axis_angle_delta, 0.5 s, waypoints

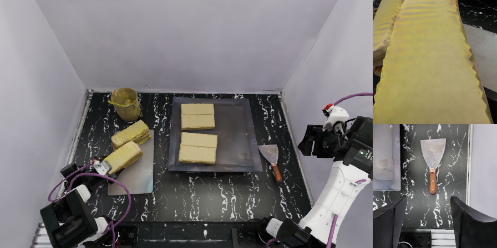R 253 -416 328, 69 -1 -72, -1 -100 0, 59. L 283 314 74, 70 -69 -16, -71 -65 -28, 67. Camera -82 31 985, 53 -2 -85, 0 -100 3

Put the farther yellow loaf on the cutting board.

right position: 0.0 0.0 0.0; gripper: 6.0
left position: -1.5 -2.2 -2.9; rotation: -0.81 0.30 -0.51 8.7; gripper: 6.4
